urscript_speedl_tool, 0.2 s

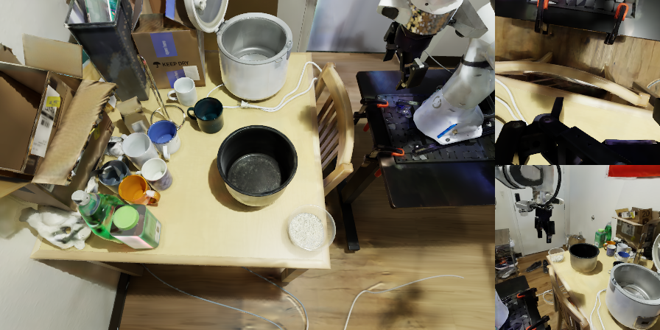R 363 532 527, 12 99 10, 17 8 -98, 84. Camera 887, 0 89 45, 100 0 0

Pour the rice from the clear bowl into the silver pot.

speedl(in_tool([-0.064, 0.094, 0.036, 0.01, -0.04, 0.00]), a=5)
rq_move(0)
